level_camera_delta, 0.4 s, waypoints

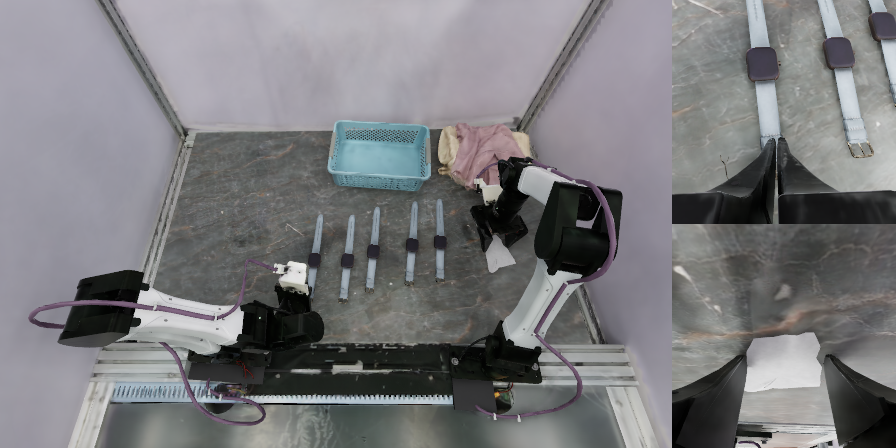R 419 857 423, 1 100 -5, 99 0 16, 63. L -95 817 283, 25 41 88, 97 -11 -22, 3. Camera 869, -3 87 50, 100 3 0

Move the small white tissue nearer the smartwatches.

R453491489507461501497 L500500500500500500499
